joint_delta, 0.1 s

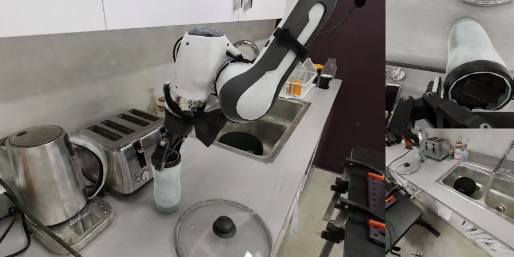R joints 11 34 8 -116 -27 164 33, 623 225 339, 28 4 -96, -15 99 0, 87. Camera 296 624 703, 47 -75 -46, -84 -54 2

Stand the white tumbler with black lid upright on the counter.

R505518494513497504505501
